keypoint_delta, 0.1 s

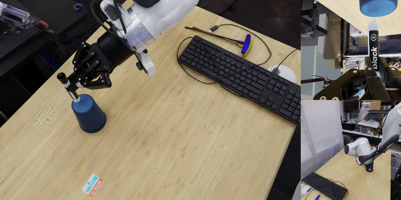R -191 481 288, -79 47 -40, 47 2 -88, 16. Camera 696, -1 89 45, 100 1 0

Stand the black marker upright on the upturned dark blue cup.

R506504499507497482493496511
